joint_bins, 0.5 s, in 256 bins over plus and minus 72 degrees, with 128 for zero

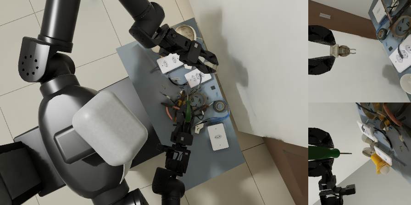R joints -7 -64 64 -118 108 23 -7, 344 -57 195, 60 78 -14, -57 55 61, 23. L joints -112 48 -144 -118 -82 14 -15, 506 42 264, 58 -63 -52, 70 71 -8, 23. Camera 217 -17 1257, 0 4 -100, 90 -44 -1

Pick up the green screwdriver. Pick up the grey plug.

122 122 126 126 39 82 126 0 128 128 128 128 128 128 128 30
